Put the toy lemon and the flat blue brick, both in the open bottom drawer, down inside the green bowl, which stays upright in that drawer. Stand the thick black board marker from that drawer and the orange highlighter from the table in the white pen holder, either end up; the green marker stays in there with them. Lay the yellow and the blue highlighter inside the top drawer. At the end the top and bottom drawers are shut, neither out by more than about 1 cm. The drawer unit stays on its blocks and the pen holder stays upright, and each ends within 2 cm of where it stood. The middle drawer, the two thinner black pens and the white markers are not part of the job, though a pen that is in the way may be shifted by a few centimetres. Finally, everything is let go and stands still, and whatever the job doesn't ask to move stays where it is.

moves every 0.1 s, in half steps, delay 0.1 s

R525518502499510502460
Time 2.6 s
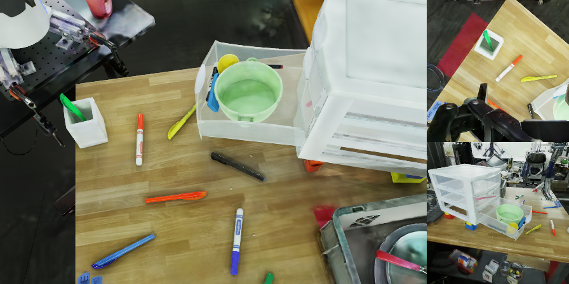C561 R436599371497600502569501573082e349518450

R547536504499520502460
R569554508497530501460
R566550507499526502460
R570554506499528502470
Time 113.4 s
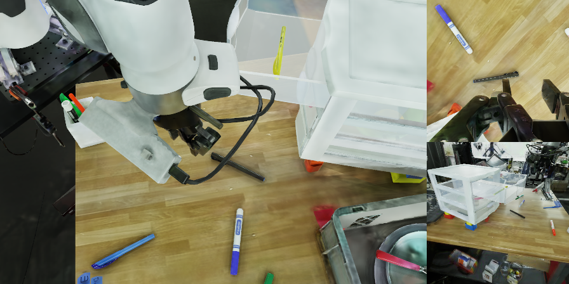C561 R487635321506600506424501565036e401527396

R453550466497520503500
R451552465497520503500
R449556465499522504500
R445560459499524504500
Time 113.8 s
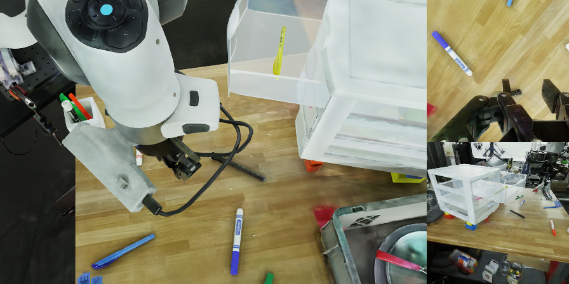C561 R480642315505600505429500570036e402529393

R452550468499520502500
R453554466497520501500
R451556465497522501500
R446562461497524501500
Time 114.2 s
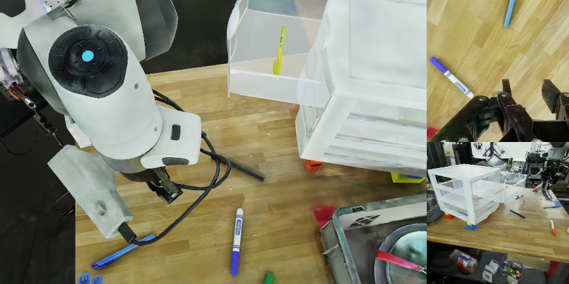C561 R473651307503600503435499576036e402532388

R453552470497520501500
R451556470497520501500
R450558467497520501500
R449560465497522501500
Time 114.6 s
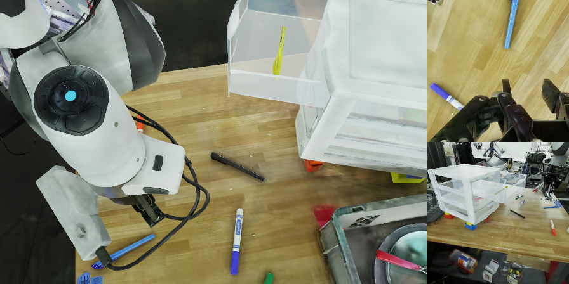C561 R468658302502600502440499580036e403535385

R456552469497518501500
R459546472499518502500
R466540475499516502500
R473532475497516501500
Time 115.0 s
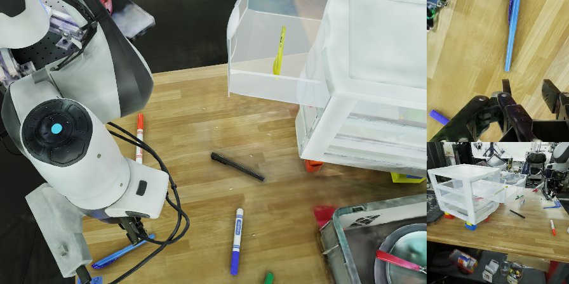C561 R460667297500600502445499584036e403538381

R477528475498514499500
R480524478498514499500
R483520481498512499500
R485516484498512499500
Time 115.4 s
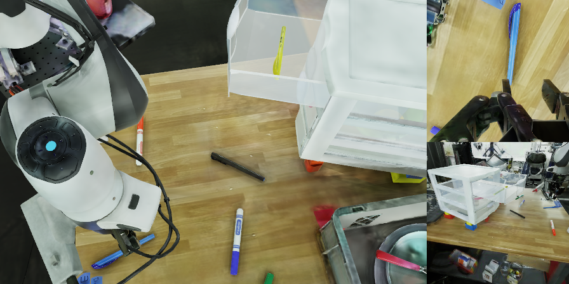C561 R457671294500600501448499585036e404541379

R488514487498512499500
R488514487498512499500
R486514486499512497500
R487512489501510498500
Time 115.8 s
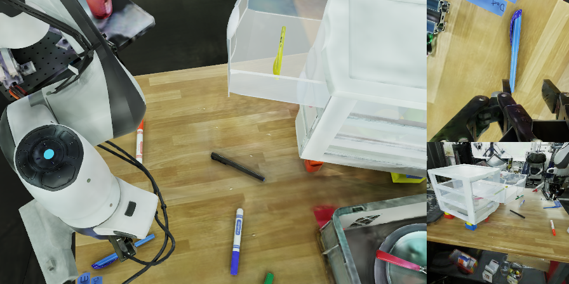C561 R456673293499600500450499586036e404542378

R490508492501508498500
R494504494501508498500
R497502497499508497500
R496500499501508498500
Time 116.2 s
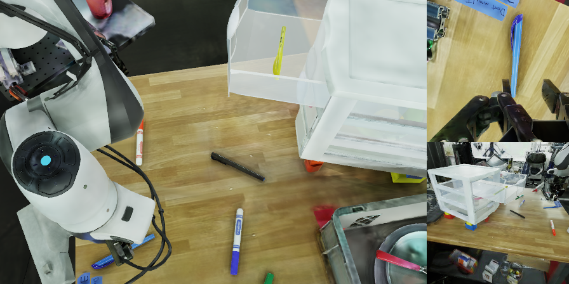C561 R455674292499600500450499587036e404543377

R496500499501508498500
R498500499501506498500
R499500502
hold
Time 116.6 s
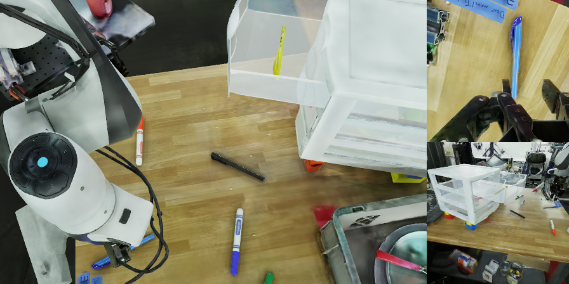C561 R455674291499600501452499588036e404543377

hold
hold
hold
hold
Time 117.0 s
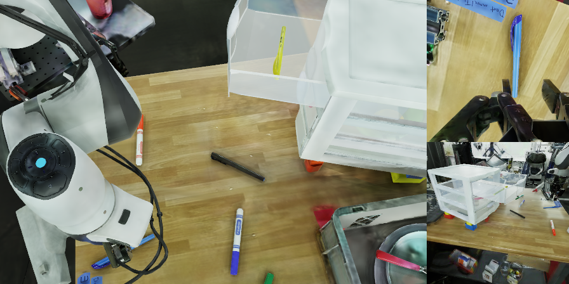C561 R455674292500600501453499588036e403543376

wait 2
R498532499
R498562499
R498562499
R499570497
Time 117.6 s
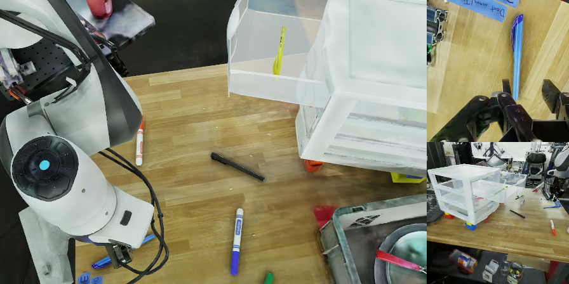C561 R455678292500600500453500588036e404544375

R501566496
R503550492
R505538491
R507528488
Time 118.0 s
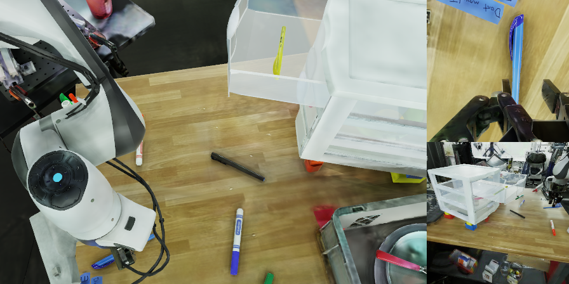C561 R454687293500600501453499588036e405549372

R507522488
R507522488
R507522488
R506518489
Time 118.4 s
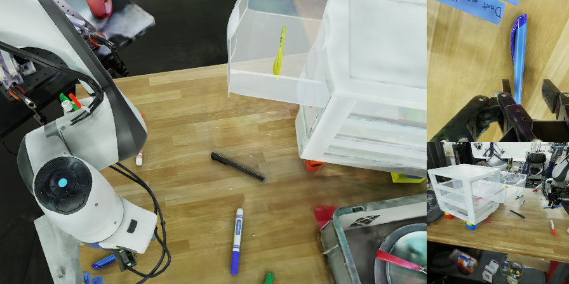C561 R454691293500600501453499588036e406551371

R504510489
R504504489
R504500489
R506500489498500499464
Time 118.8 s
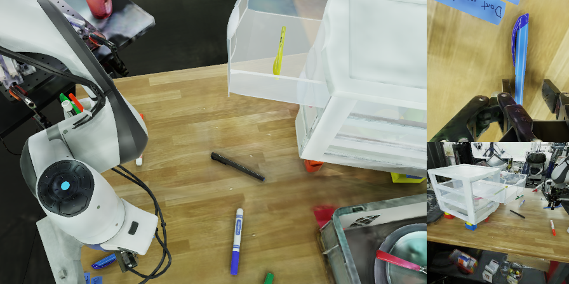C561 R454693293500600501453499588036e406553370

R506500489498500499464
R505500491500500500467
R502502494500500500477
R501502498499500502486
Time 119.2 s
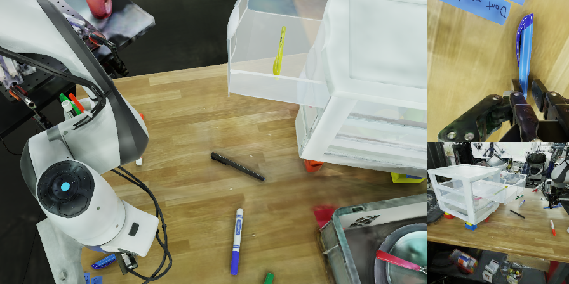C561 R455693291500600500453500588010e406553370

R500502500501500503491
R499502502501500503491
R499502504502500501491
R499502504
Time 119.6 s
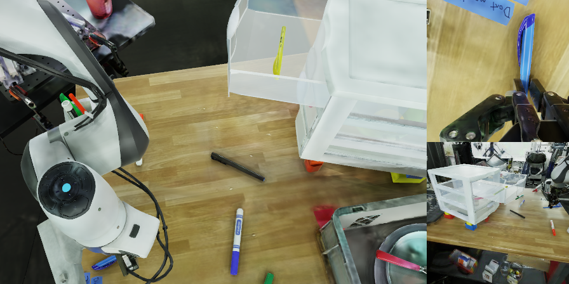C561 R455693291500600499453501588010e406553370

R498502506
R498502506
R498502506
R498454506
R499404508
R509362527502494501491
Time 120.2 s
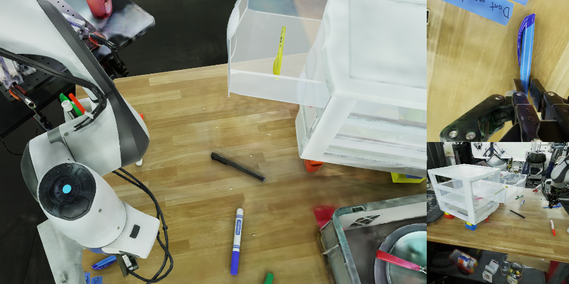C561 R455692291500600500453499588010e406552371

R520328543503490499491
R515360546501490498491
R516368567501486498491
R516376585503482499491
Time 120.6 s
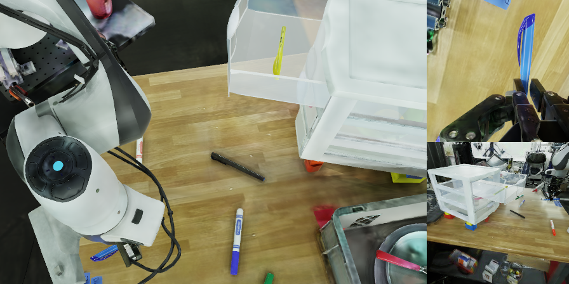C561 R460673293500600502451499587010e404543376

R524372600504478499491
R529360608505474498491
R533356614503472497491
R535358617503472497491
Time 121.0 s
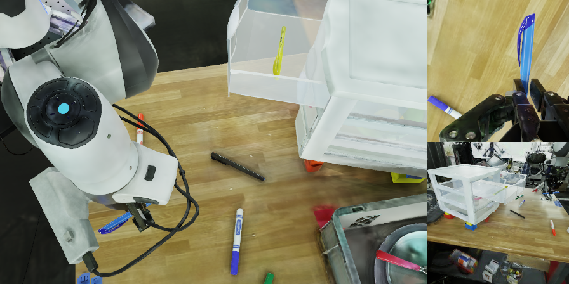C561 R466657304500600505444496583010e401534385

R539366622503474497491
R545376624503474497491
R551386629503476497491
R555394630503478497491
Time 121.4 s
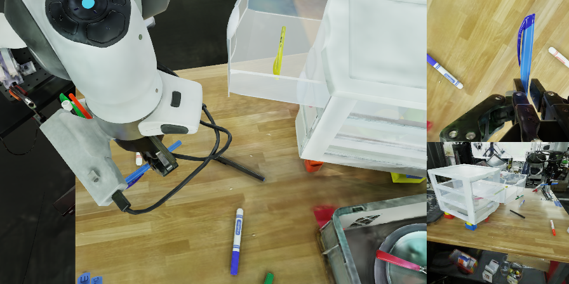C561 R474638319499600507434495575010e398526396

R551410618503480497491
R543426605503484499491
R539438593503488499491
R526454569503492499491
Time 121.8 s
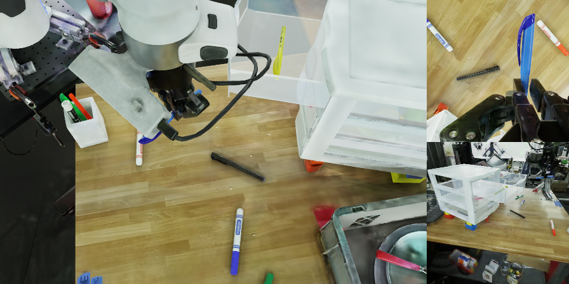C561 R484625335498600507427493568010e397522404

R531458568503494499491
R537456569503494499491
R547452576503494499491
R542456566503494499491
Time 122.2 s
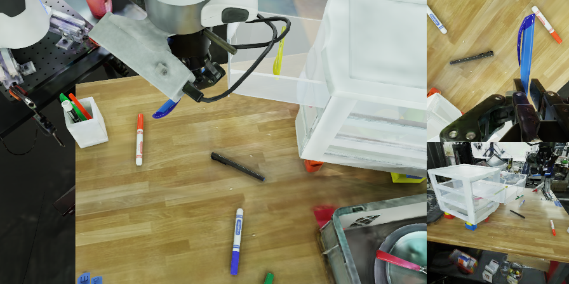C561 R490620345496600508424492564010e397520407

R545460569501494498491
R547462570501494498491
R553464577500494500491
R543468562
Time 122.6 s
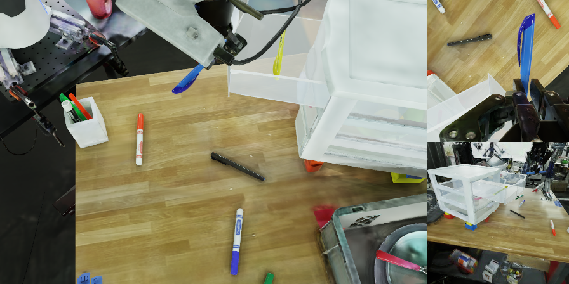C561 R496616353496600508422491562010e399520409

R547474564500496500491
R552480563499496502491
R559486568499494502491
R552490555
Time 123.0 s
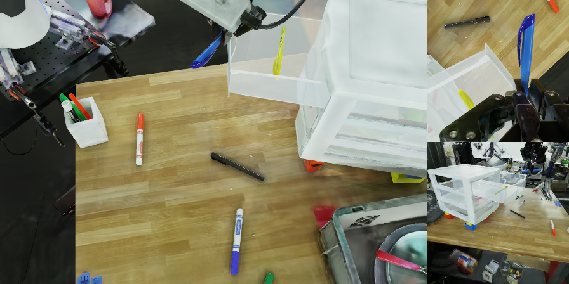C561 R504613365495599509421491560010e401521411

R558496557499496504491
R560500558
R567502562499496504491
R559500553
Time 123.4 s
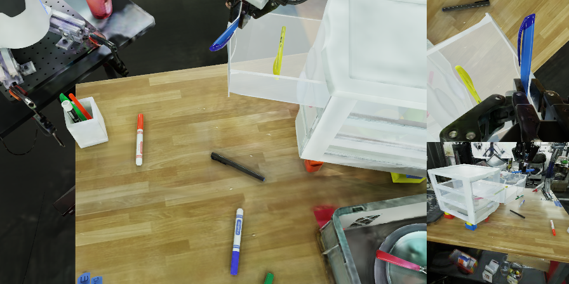C561 R511613372493599508420490559010e404522411

R555500549
R547498540499498502491
R543496535
R538496531499498502491
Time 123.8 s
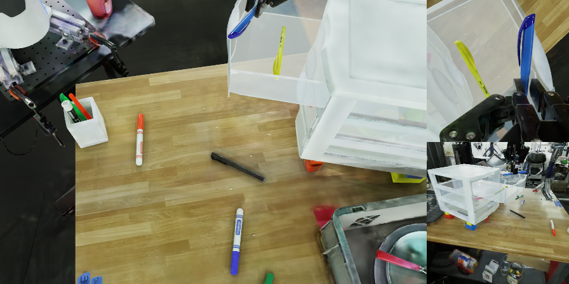C561 R518614380491599508419488558010e410525410

R533496527
R527496525
R524494521497498501491
R522494521
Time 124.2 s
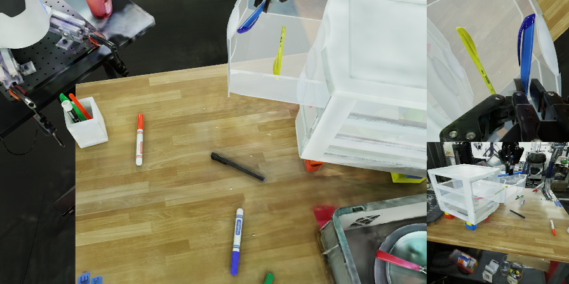C561 R522615384490599508419488558010e413527410

R522492521
R522492521
R519494518
R514494514
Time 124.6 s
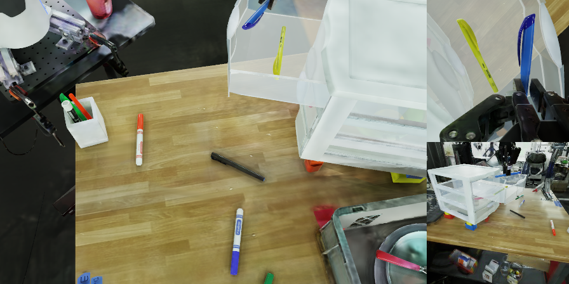C561 R524615385490599507419488558010e414528410

R509494510
R508492507
R506492506
R506490506
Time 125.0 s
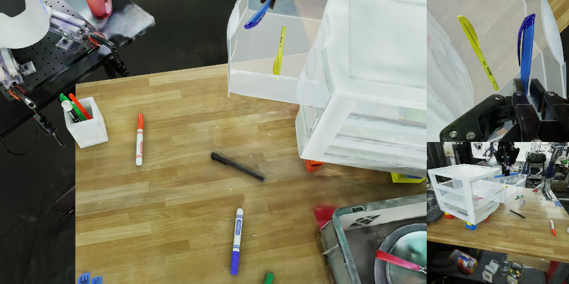C561 R524615386490599507419488558010e415528410

R506492506
R502494505
hold
hold
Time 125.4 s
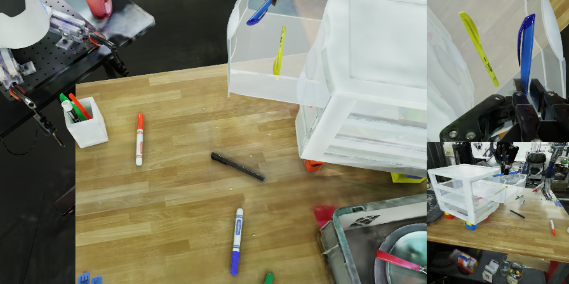C561 R525614387490599507419488557010e415528410

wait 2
R499530497
R499560497
R499586497
R501600498
R499596497
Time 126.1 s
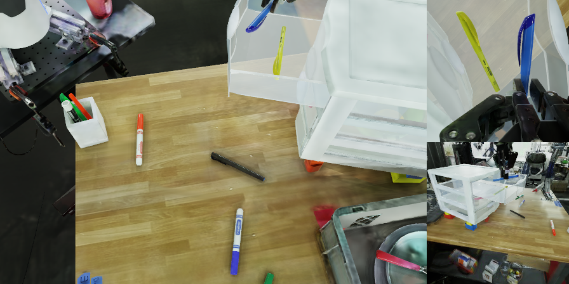C561 R525620387489599507419487557010e417530409

R499584497
R499564497
R498550499
R498536499
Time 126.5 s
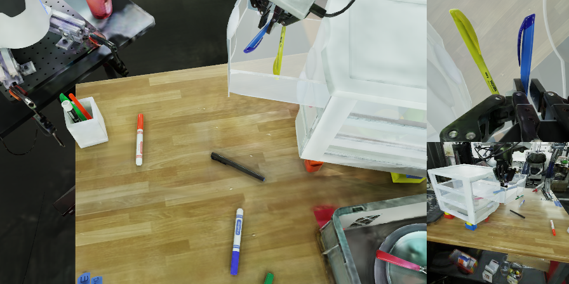C561 R525633387488599508419486557010e419532407

R498526499
R499518497
R499512497
R499510497497500497514
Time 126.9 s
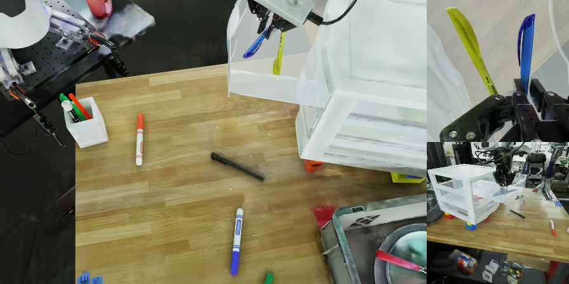C561 R525636387488599508419486557010e420533407

R499508497497500497511
R499508497499500497511
R496508499
R496504501
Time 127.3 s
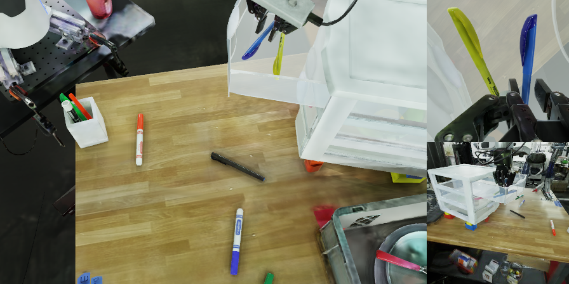C561 R525636387489599507419487557021e420533407

R496500501
R496498501
R496498501
R496498501
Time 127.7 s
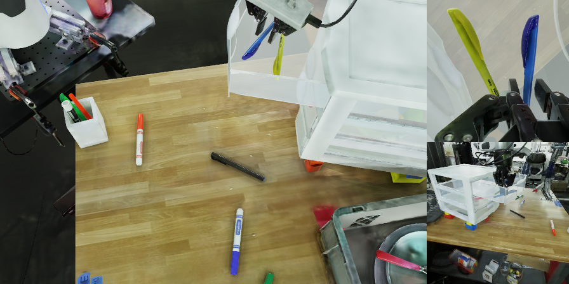C561 R525637387489599507419487557021e420533407

R496498501
R497498501
R499450502
R499402502
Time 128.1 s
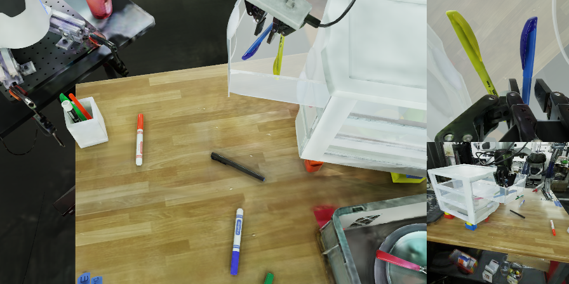C561 R525637386489599507419487557021e419532407

R490366505499496491500
R481344506497490484500
R461370509492482474500
R439408510491478467500
